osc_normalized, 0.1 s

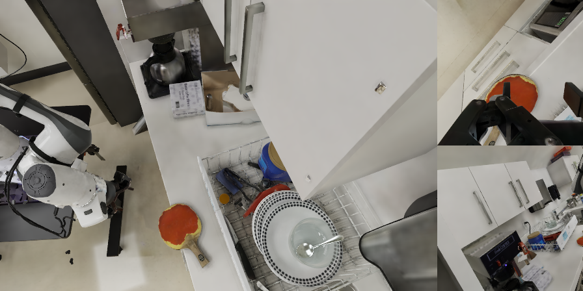R 457 -235 207, 19 16 -97, 50 84 24, 65. Camera 739 -510 1071, 3 45 -89, 100 -8 -1

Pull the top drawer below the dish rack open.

[0.006, -0.134, -0.127, 0.090, -0.007, -0.063, -0.29]
